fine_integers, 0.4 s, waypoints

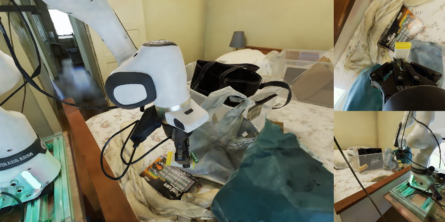R 426 -273 150, 15 -10 -98, 65 76 2, 15. Camera 203 -547 534, 44 75 -50, 85 -52 -4
42559,-27289,15019,10374,27746,-673,1490

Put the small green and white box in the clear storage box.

42609,-14466,27186,3416,29770,-878,1479
